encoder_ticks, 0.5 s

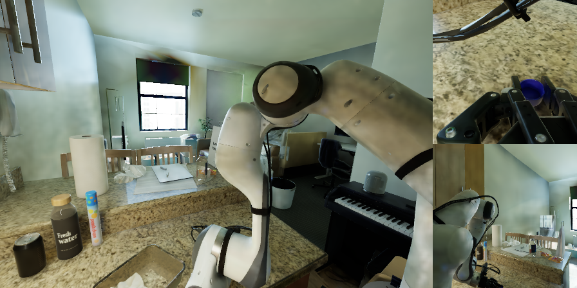R joints 21 52 17 -125 -98 101 -4, 462 108 14, 61 -70 -37, -75 -66 0, 30. Camera -10 465 540, 85 -49 -19, -49 -87 3
2292,2640,2245,631,934,3192,1997,30

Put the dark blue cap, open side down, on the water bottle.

2248,2462,2259,550,899,3198,2180,0
